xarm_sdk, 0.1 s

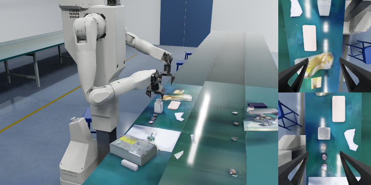R 356 139 151, 0 42 -91, 100 0 0, 89. L 354 431 166, 0 -26 -97, -100 -1 0, 89. Base. Camera 863 -1684 875, -31 89 -34, 94 33 0
right.set_servo_cartesian([356.2, 138.8, 151.5, -179.9, -25.0, 89.8])
right.set_gripper_position(836)
left.set_servo_cartesian([354.2, 431.5, 166.1, 179.8, -15.2, -89.3])
left.set_gripper_position(842)
base.move(0.0, 0.0, 0.0)

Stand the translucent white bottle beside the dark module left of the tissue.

right.set_servo_cartesian([360.1, 103.0, 164.3, -180.8, -25.0, 89.3])
right.set_gripper_position(848)
left.set_servo_cartesian([354.4, 431.5, 166.1, 179.8, -15.2, -89.3])
left.set_gripper_position(850)
